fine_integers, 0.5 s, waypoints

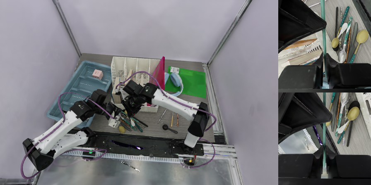R 126 63 204, -7 50 -86, 82 -47 -34, 6. L 152 121 191, 13 -76 -64, -69 40 -61, 5. Camera -185 -2 978, 51 2 -86, 7 -100 2
12632,6261,20354,-23211,-12324,-2452,553,15217,12125,19070,10736,-24502,12113,463

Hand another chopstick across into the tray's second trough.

12664,6262,20221,-23286,-12255,-2452,0,15372,12247,18881,11005,-24643,11946,0
